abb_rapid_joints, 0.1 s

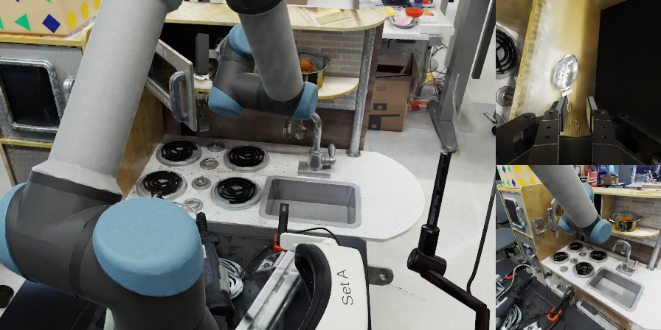R joints -192 -46 101 -191 -55 253, 774 117 275, 69 44 -57, 59 11 80, 23. Camera -378 -181 786, 81 15 -56, 18 -98 0
MoveAbsJ [-192.1,-46.1,101.3,-190.6,-54.6,253.3], vmax, fine, tool0;
g_MoveTo 23.1;

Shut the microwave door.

MoveAbsJ [-192.5,-46.7,102.2,-190.6,-54.3,252.8], vmax, fine, tool0;
g_MoveTo 23.0;
